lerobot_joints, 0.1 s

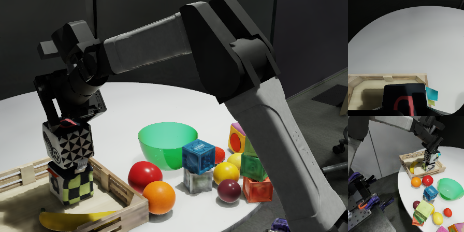R joints -10 126 104 -15 8 7, 581 -121 180, 75 -28 -60, -36 -93 -1, 69. Camera -28 484 570, 46 -79 -41, -86 -50 0
{"j1.pos": -9.9, "j2.pos": 126.5, "j3.pos": 104.3, "j4.pos": -15.0, "j5.pos": 8.4, "j6.pos": 7.4, "grip.pos": 93}

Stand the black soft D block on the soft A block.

{"j1.pos": -10.0, "j2.pos": 126.7, "j3.pos": 104.4, "j4.pos": -15.3, "j5.pos": 8.3, "j6.pos": 7.3, "grip.pos": 91}
